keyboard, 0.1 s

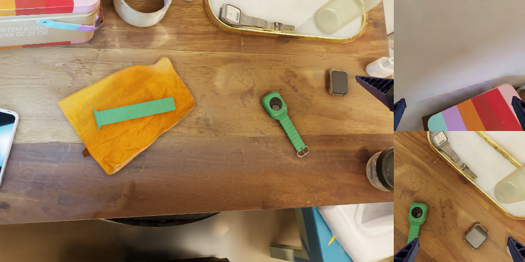R 407 525 209, -32 86 40, 72 -6 69, 85. L -117 377 292, 19 57 80, 97 0 -23, 103. Camera 699, 27 95 18, 96 -27 0

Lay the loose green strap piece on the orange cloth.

R> a22 f7 s4 q4 l1 x13
